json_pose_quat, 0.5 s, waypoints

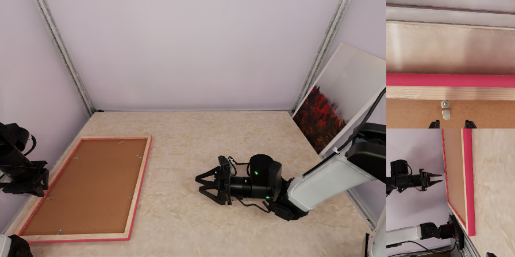R 217 -20 103, 20 96 -20, -5 -20 -98, 50. L 228 500 52, 2 1 -100, 100 8 2, 18. Camera -86 3 579, 77 0 -64, 0 -100 0
{"right": {"position": [0.217, -0.020, 0.103], "rotation": [0.627, -0.772, 0.082, -0.065], "gripper": 0.050}, "left": {"position": [0.228, 0.500, 0.052], "rotation": [0.002, 0.679, 0.734, 0.009], "gripper": 0.018}}

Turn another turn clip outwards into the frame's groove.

{"left": {"position": [0.223, 0.498, 0.044], "rotation": [-0.002, 0.675, 0.737, 0.000], "gripper": 0.017}}
